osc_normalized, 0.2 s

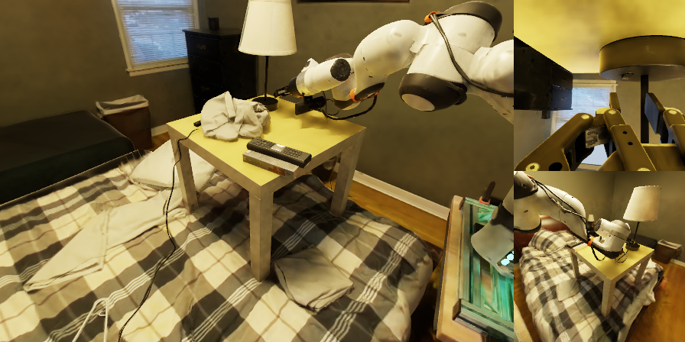R 827 -171 71, 83 -33 -46, 36 93 -2, 31. Camera 274 769 413, 48 -67 -56, -81 -58 0

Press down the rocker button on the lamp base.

[-0.102, -0.013, -0.012, 0.048, 0.147, 0.034, -0.60]
